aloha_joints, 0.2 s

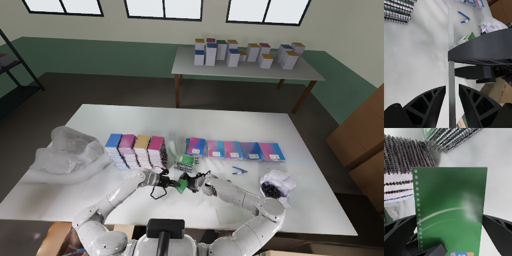R joints -2 -31 -18 -117 169 -1 -28, 412 -32 176, 36 61 -71, -36 -61 -71, 81. L joints 52 -42 -42 -108 -125 52 26, 392 0 182, 12 -78 -62, -36 -61 71, 27. Camera -57 -70 1206, 69 0 -72, 3 -100 3
[0.900, -0.729, -0.729, -1.886, -2.182, 0.909, 0.458, 0.31, -0.038, -0.538, -0.320, -2.047, 2.954, -0.011, -0.496, 0.90]

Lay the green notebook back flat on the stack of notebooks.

[0.895, -0.664, -0.759, -1.913, -2.230, 0.934, 0.450, 0.36, -0.038, -0.538, -0.320, -2.047, 2.954, -0.011, -0.496, 0.76]
